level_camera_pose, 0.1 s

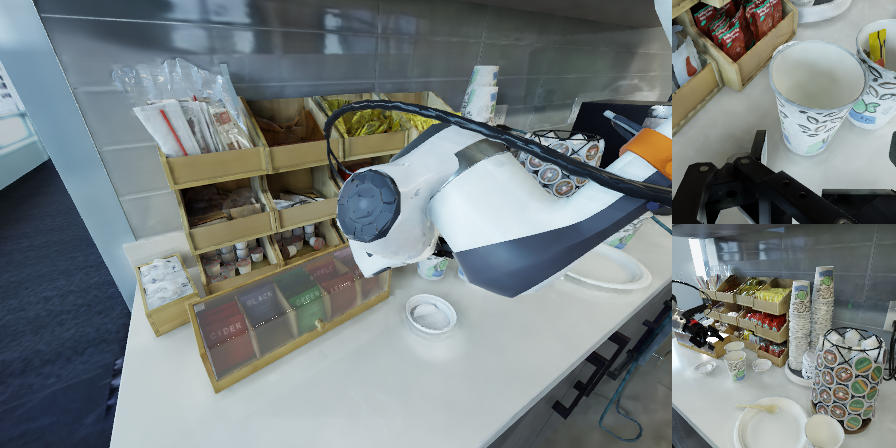R 182 301 459, 45 58 68, 83 0 -55, 88. Camera 418, -1 47 88, 100 2 0
R546575365545558568583500445088

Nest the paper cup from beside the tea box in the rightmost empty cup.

R546576366546558568583499444088
